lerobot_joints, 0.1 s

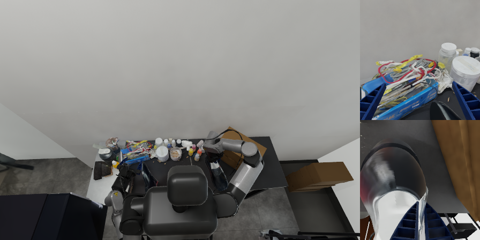R joints -102 -66 106 -106 84 -78 126, 321 -296 145, -11 -30 -95, 39 -89 24, 7. L joints 29 9 30 -131 -98 -49 -31, 340 311 195, 92 -28 -26, -29 -96 0, 102. Camera -86 12 1352, 55 -3 -84, -4 -100 1
{"right_j1.pos": -101.6, "right_j2.pos": -66.5, "right_j3.pos": 106.5, "right_j4.pos": -106.1, "right_j5.pos": 84.1, "right_j6.pos": -78.1, "right_j7.pos": 126.1, "right_grip.pos": 7, "left_j1.pos": 29.0, "left_j2.pos": 9.4, "left_j3.pos": 29.8, "left_j4.pos": -131.3, "left_j5.pos": -97.8, "left_j6.pos": -48.5, "left_j7.pos": -31.5, "left_grip.pos": 100}

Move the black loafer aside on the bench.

{"right_j1.pos": -97.7, "right_j2.pos": -65.1, "right_j3.pos": 107.7, "right_j4.pos": -104.3, "right_j5.pos": 88.8, "right_j6.pos": -74.5, "right_j7.pos": 124.1, "right_grip.pos": 0, "left_j1.pos": 29.0, "left_j2.pos": 9.4, "left_j3.pos": 29.8, "left_j4.pos": -131.3, "left_j5.pos": -97.8, "left_j6.pos": -48.5, "left_j7.pos": -31.5, "left_grip.pos": 100}
